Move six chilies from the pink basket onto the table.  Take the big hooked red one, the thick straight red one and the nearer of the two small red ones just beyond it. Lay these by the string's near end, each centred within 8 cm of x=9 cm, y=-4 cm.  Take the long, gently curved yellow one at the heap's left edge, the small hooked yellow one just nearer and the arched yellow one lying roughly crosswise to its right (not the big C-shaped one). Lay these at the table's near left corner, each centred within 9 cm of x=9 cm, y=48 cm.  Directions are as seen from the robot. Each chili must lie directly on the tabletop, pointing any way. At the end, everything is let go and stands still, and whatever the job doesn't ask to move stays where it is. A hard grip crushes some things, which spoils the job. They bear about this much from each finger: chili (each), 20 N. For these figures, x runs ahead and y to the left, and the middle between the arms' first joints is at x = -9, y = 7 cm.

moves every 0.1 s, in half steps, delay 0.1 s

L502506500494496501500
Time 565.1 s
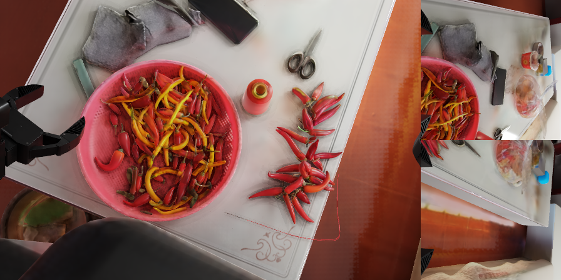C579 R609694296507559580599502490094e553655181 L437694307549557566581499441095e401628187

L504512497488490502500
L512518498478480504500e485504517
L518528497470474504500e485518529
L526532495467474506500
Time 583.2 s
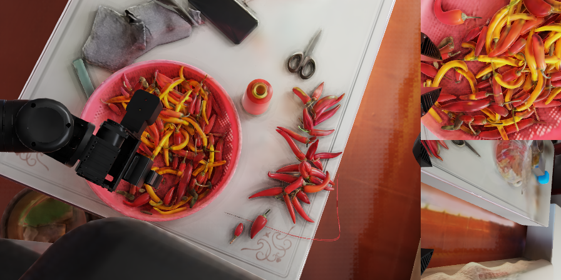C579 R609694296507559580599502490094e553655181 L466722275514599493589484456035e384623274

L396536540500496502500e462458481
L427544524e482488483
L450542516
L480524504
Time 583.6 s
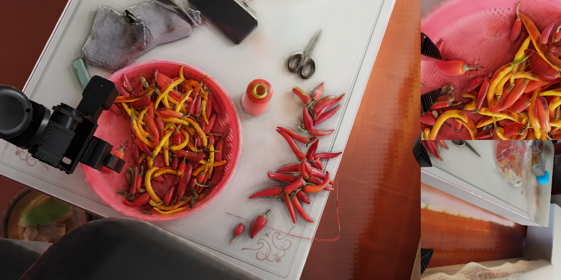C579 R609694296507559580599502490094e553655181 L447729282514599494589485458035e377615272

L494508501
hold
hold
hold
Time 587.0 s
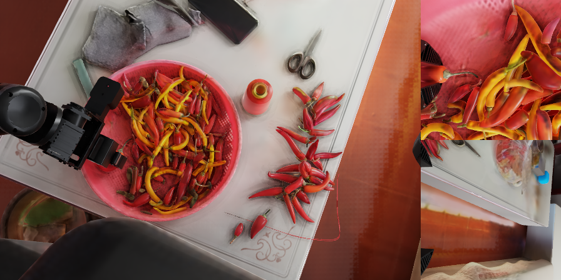C579 R609694296507559580599502490094e553655181 L449736284514599493590484458021e381621272

L538428487
L562430472
L594456451501504496500
L611484444502506498500
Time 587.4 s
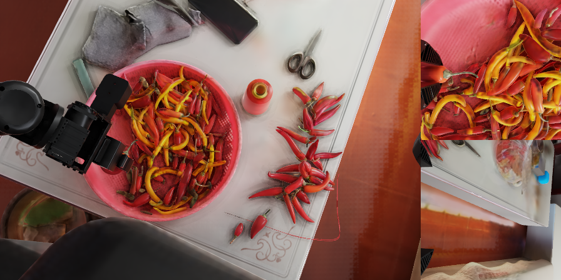C579 R609694296507559580599502490094e553655181 L457723281513599493590485458021e381619273

L619496432500506498500
L617498431497504496500e571588476
L616498435498504498500e578586471
L614500435498504498500
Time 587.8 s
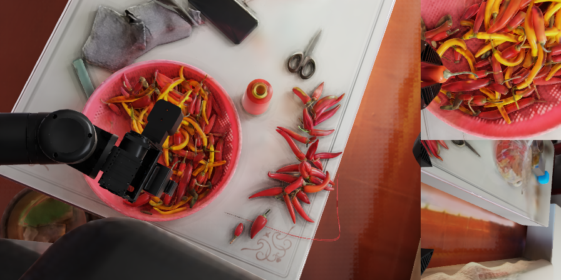C579 R609694296507559580599502490094e553655181 L480722268513599493588485455021e393634271

L614500435
L610502436500504500500
L612500436
L614500437500504500500
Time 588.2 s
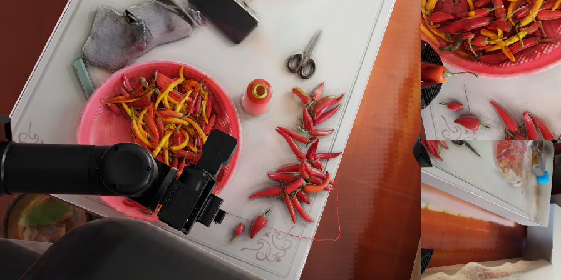C579 R609694296507559580599502490094e553655181 L503722256514599493587485453021e412648266

L612502438500506500500
L610502438
L594526447500504500500
L577548457
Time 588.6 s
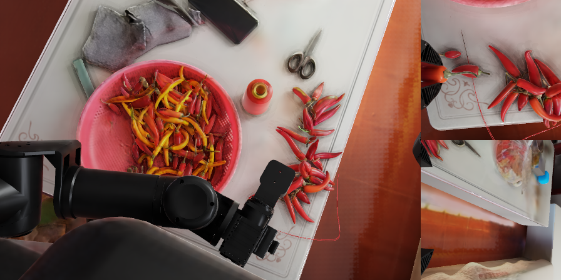C579 R609694296507559580599502490094e553655181 L529723242514599492585484449020e435654260

L540568476
L520572486
L502556498e522496506
L502532500e514494511
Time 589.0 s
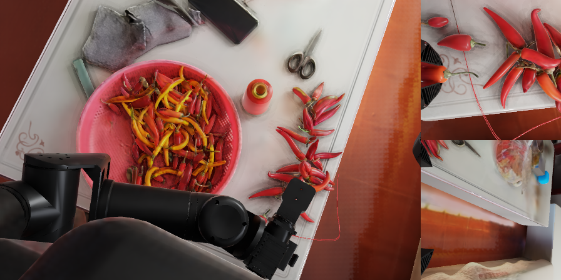C579 R609694296507559580599502490094e553655181 L534736238513599492585484449020e444655257

L503518504
L500516502
L500510500500500500514
L502504500500500500509
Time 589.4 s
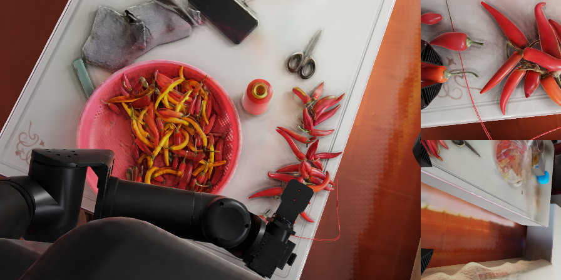C579 R609694296507559580599502490094e553655181 L534739238513599492585485449021e446654258

L504500499500500500507
hold
hold
hold
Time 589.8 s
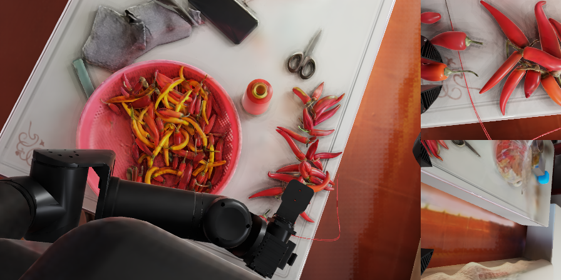C579 R609694296507559580599502490094e553655181 L534739238513599492585485449029e446654258

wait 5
L496480503
L494460503
L480430514500506500500
L464410525500512500500
L436430551504530499500
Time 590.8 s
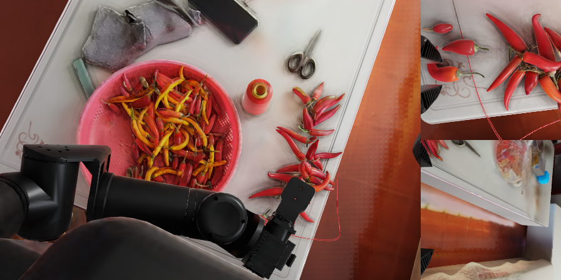C579 R609694296507559580599502490094e553655181 L531730239512599491583486446029e442653261

L413458566508544500500
L394484582511552504495
L393492580509554504495e446442592
L392498582509554504492e449438583
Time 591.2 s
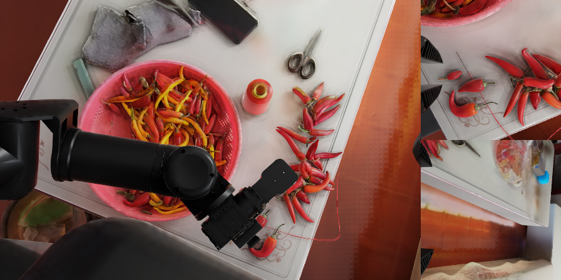C579 R609694296507559580599502490094e553655181 L513722251508599492562489422027e430647275

L390498584511556504492
L389498580511556506493
L391498578511554506500
L403516570507544505500
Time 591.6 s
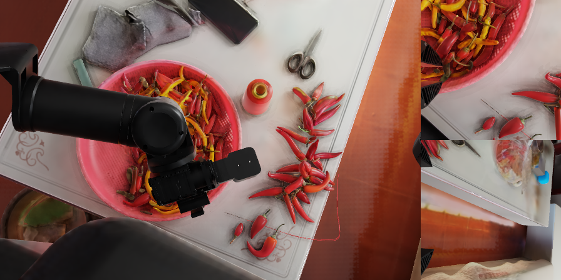C579 R609694296507559580599502490094e553655181 L491722267502600497526496404019e420635288

L412534562505534503500
L438538538502518502500
L459536520500506502500
L485520505
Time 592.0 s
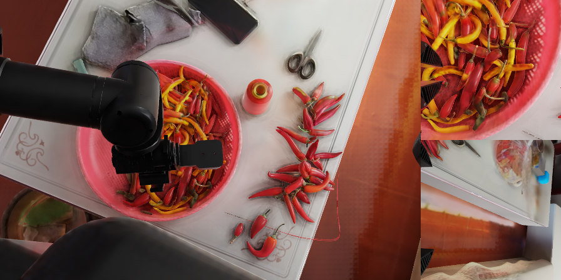C579 R609694296507559580599502490094e553655181 L475730278500600500506500400018e412629291

L490508502
hold
hold
L502504502
L506508501
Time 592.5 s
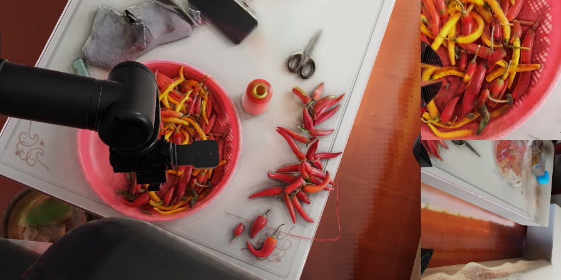C579 R609694296507559580599502490094e553655181 L474731278500600500506500400018e412629291

L508508500
L508508500500498500500
L508510500
L508510498e512496508
